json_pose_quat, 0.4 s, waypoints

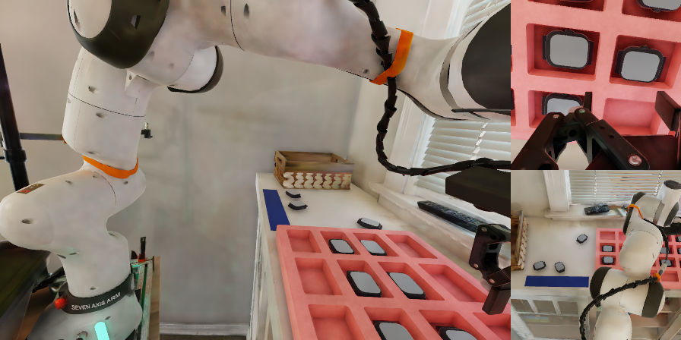R 497 -445 80, 3 1 -100, 25 97 2, 68. Camera 150 -474 286, 39 89 -26, 92 -38 7
{"arm": {"position": [0.497, -0.445, 0.080], "rotation": [0.016, 0.128, 0.992, 0.006], "gripper": 0.068}}

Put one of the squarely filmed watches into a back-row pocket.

{"arm": {"position": [0.573, -0.287, 0.079], "rotation": [-0.002, 0.006, 1.000, -0.001], "gripper": 0.067}}
